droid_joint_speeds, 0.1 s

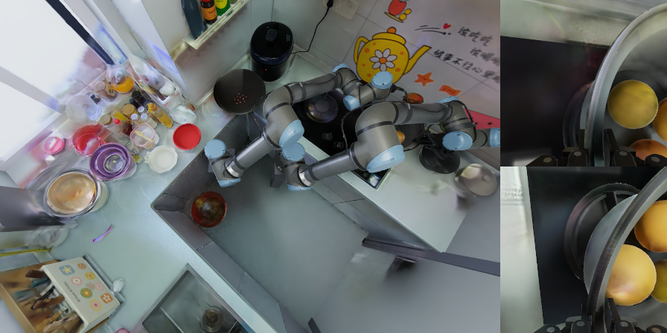R joints -169 -121 -70 -86 110 139, 86 -874 179, 31 21 -93, 58 73 36, 16. L joints -153 -137 -51 -59 79 -29, 245 -670 177, 1 -44 -90, -58 -73 36, 17. Camera -344 -14 1161, 25 3 -97, 4 -100 -2

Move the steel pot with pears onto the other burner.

[-0.02, -0.03, 0.02, 0.00, 0.00, -0.02, 0.99, -0.02, -0.03, 0.02, 0.01, 0.00, -0.01, 1.00]
